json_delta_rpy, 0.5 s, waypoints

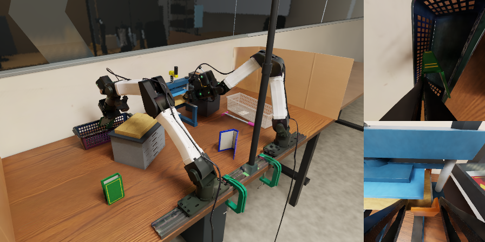R 503 -95 165, 90 9 -42, 10 -100 0, 58. L 611 342 133, 64 4 -77, -77 -5 -64, 3. Camera -414 679 646, 69 -55 -47, -62 -78 -1

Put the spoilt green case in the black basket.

{"right": {"position": {"x": 0.0, "y": 0.1, "z": 0.0}, "rotation": {"roll": 0.1, "pitch": 0.0, "yaw": 0.0}, "grip": 0.62}, "left": {"position": {"x": 2.0, "y": 0.4, "z": 4.9}, "rotation": {"roll": 0.1, "pitch": -0.5, "yaw": 0.0}, "grip": 0.00}}
